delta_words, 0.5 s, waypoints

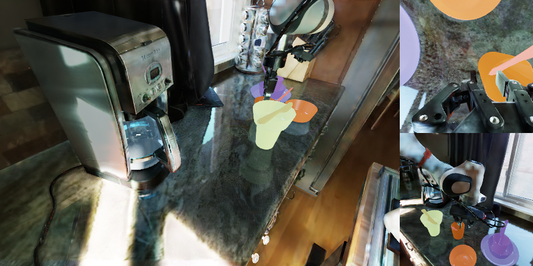R 257 337 667, -2 99 -12, -21 -13 -97, 31. Camera 420, 1 61 79, 100 -1 0

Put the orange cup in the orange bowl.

R left 5 down 3 away 3 tipaway 0 close 31
